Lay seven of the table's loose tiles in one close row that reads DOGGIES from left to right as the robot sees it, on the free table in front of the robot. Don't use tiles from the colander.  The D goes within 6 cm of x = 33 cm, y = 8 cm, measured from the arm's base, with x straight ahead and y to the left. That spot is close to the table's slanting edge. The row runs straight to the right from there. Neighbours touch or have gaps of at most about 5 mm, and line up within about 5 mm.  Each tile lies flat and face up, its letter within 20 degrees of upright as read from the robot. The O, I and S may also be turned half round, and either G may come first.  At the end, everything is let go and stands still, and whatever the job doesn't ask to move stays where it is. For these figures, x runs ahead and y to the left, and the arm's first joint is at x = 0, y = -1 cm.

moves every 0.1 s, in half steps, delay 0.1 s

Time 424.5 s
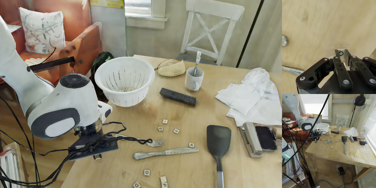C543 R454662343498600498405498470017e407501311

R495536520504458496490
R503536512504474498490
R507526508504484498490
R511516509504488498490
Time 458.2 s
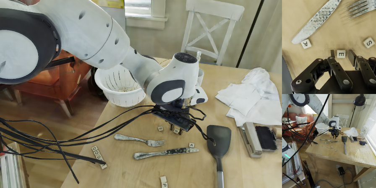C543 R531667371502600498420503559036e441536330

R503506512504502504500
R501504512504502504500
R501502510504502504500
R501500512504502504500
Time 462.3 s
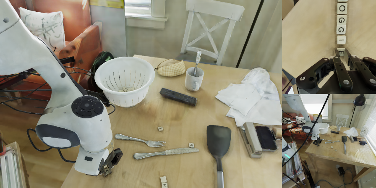C543 R464668329498600500585501552017e412505318

R498500500
R496500504
R494500506
R494500506
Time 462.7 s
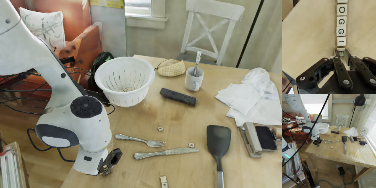C543 R463668330498600501586501552017e412505319

R496500506
R496500502
R498498502
hold
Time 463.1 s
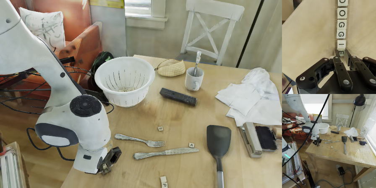C543 R463668331498600501585501552017e412506319

hold
hold
hold
hold
R496500498
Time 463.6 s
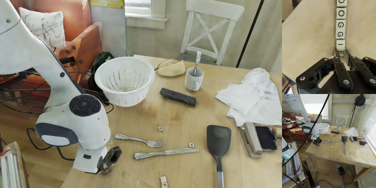C543 R463668331500600501585500552017e412506319

R496500498
R496500498
hold
hold
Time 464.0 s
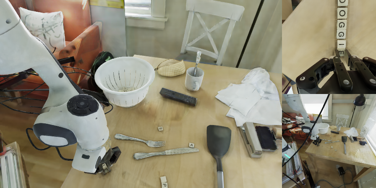C543 R463668331501600500586499552017e412506319

hold
hold
R500498500500500502519
R500496500500500502519
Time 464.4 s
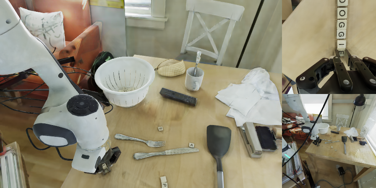C543 R463668331501600500586499551017e412506319

R500492500500500502519
R500488500500498502511
R500468502
R500450502500494502500
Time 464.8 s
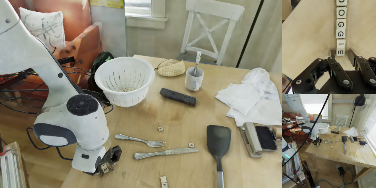C543 R463668331501600499586499551036e411505319

R509438517502474504500
R518432531504454504500
R539446549504422506500
R560462560504396506500
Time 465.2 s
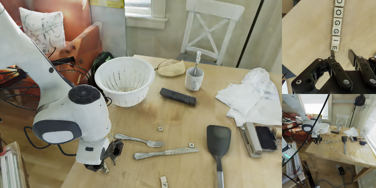C543 R466662333502600499578499563036e407503316

R583478568502376506500
R599490567498366504500
R607502565496360502500
R609510565494358502500
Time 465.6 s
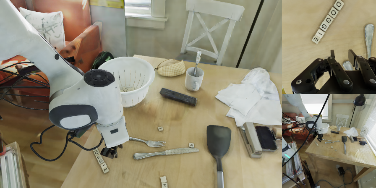C543 R475657345502600503531497595036e408503315

R609516565492356503500
R609516565492356503500
R611516567494356502500
R611514567494356502500
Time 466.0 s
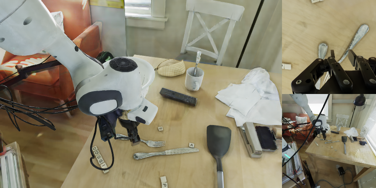C543 R488656356501600502462499592036e416508320

R613514564494356502500
R613514564494358502500
R604514559494370502500
R598514553494380502500
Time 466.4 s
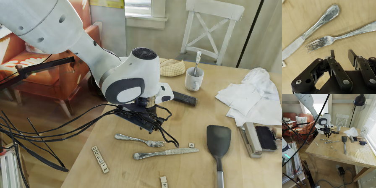C543 R501656367501600502411500546036e424514323

R581524539494404502500
R568532527494422502500
R551548513494446502500
R538558503494464502500
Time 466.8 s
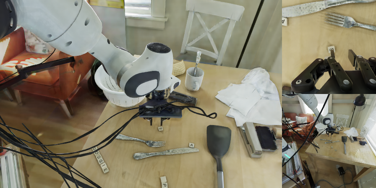C543 R511658374501600502400501502036e432521325

R528554496496478502500
R524544492496484502500
R524530492498488500500
R524522492498490498500
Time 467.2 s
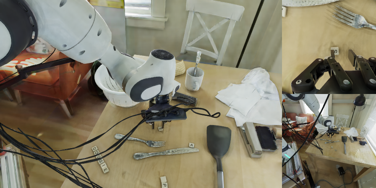C543 R512665375499600500400499494036e436526326

R524516492498492498500
R521516491498492498500
R521512491498492498500
R521510491498492498500
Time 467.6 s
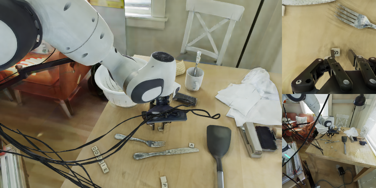C543 R512667376499600500400499493036e436527327

R521508491498492498500
R521508491498492498500
R521508491498492498500
R517508491498494498500
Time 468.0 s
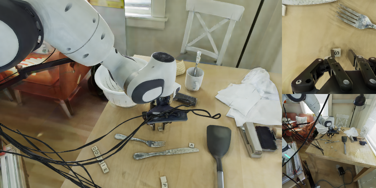C543 R513668375499600500400499492036e437528327

R512506495
R506502498
hold
hold
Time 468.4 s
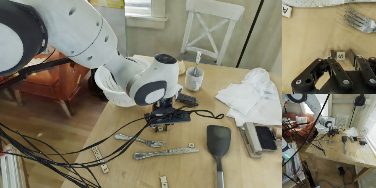C543 R515669374500600499401500490036e438529327

hold
hold
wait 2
R498498498500500502464
R498498498500500502464
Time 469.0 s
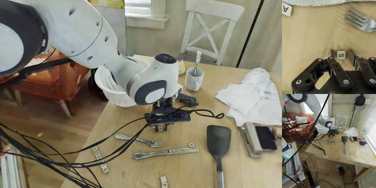C543 R515669374500600499401500490035e438529327

R498498498500500502467
R496500498500500502477
R496500500500500502483
R496500500500500502483
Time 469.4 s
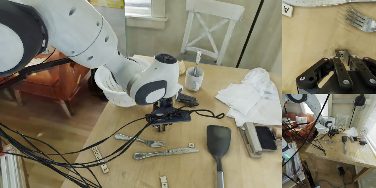C543 R515668374500600499401500490017e438529327

R496500500500500502483
R496500500
R496500500
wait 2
R498494500
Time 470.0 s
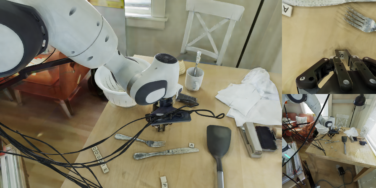C543 R515668374499600499401499489017e438529327

R498490500
R496470498
R496450496
R478438477502494498490
R459432457502490498490
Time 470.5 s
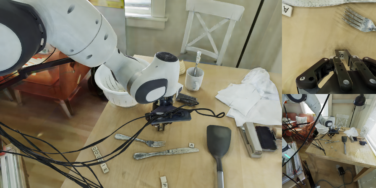C543 R515666374499600499401499489017e437527326

R422446419502482498490
R392462391500476498490
R373474370502472496490
R362480361502468496490
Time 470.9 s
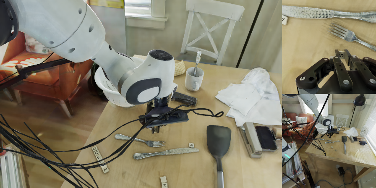C543 R506661365497600499402497480017e432519320

R358480357502466494490
R358476359504466494490
R362474365503468492490
R369474373503468492490
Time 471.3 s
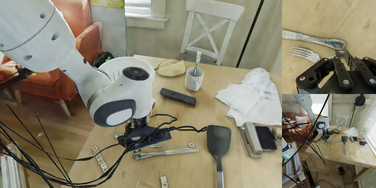C543 R487662345496600498407495465017e424509311

R388488389503472492490
R403500406503476492490
R431520433503482490490
R455534453503488490490
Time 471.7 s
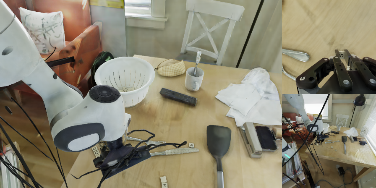C543 R471663329496600498412495452017e416503304

R478532473503492492490
R495526486504496494490
R508516493504498494490
R512510497502498494490
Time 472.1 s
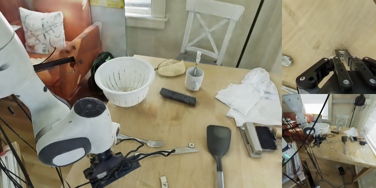C543 R465667324497600498414496449017e417504303

R512506503501498492490
R510504505501498492490
R509502509501500492490
R505502514502502494490
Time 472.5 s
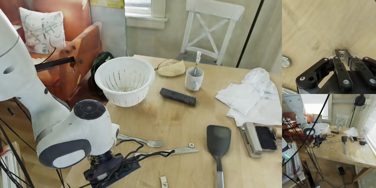C543 R465668324497600498415497448017e418504304

R503502516502502494490
R503502516502504494490
R505500514504504494490
R507500510504506494490
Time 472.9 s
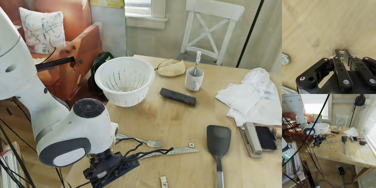C543 R464668325497600498416496446017e418504305

R507500508504506494490
R509500507502506494490
R509500507502506494490
R504500506502504494490
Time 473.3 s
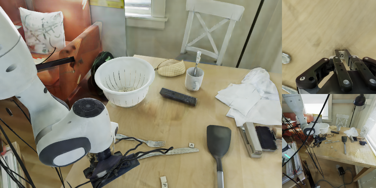C543 R464668326498600499415497447017e418504305

hold
hold
hold
hold
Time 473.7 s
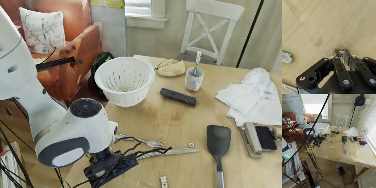C543 R464668327500600500414500448017e419505305

hold
hold
R502498500500500500517
R502496500500500500517
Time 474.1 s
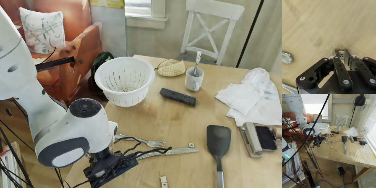C543 R465668326500600499414500448017e419505305

R500492500500500500517
R500486500500500500509
R500454502
R498422506
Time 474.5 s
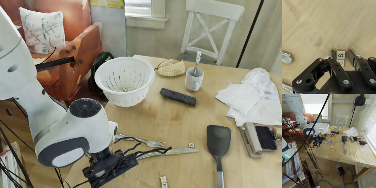C543 R465668327500600499414500448034e417504305

R489382513500500502540
R481352519500502502540
R472346524500500502540
R464350527502500500540
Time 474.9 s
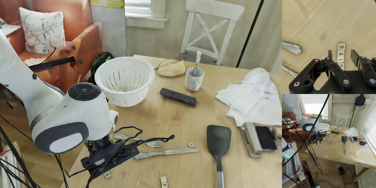C543 R466656330500600499414499449051e406499301

R463388519502498500532
R465424514502500502523
R470460506502500504514
R476482502500502504505
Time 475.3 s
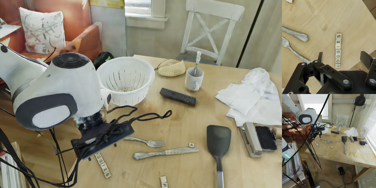C543 R463640333502600499415501448085e388495294

R482492501
R484494501
R486494503
R488492503
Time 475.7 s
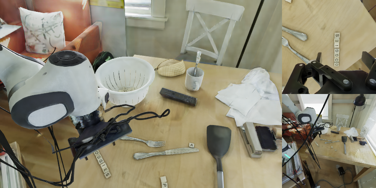C543 R462639333501600499414501448088e386495293

R490492503
R494492500
R498494498
R502496496
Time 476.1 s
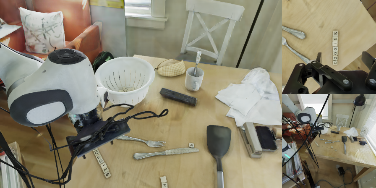C543 R461638333500600499414499449088e385494293

R502500496
R502502496
hold
hold
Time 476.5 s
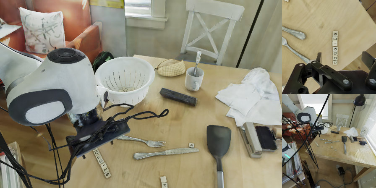C543 R461638333500600499414499449088e384494292

hold
hold
hold
hold
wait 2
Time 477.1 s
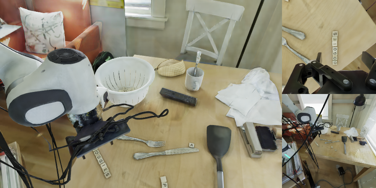C543 R461638333500600499414499449088e384494292

hold
hold
hold
hold
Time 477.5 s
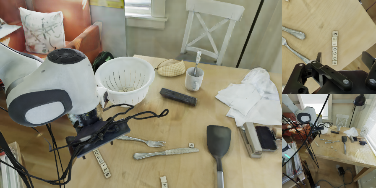C543 R461638333500600499414499449088e384494292

hold
hold
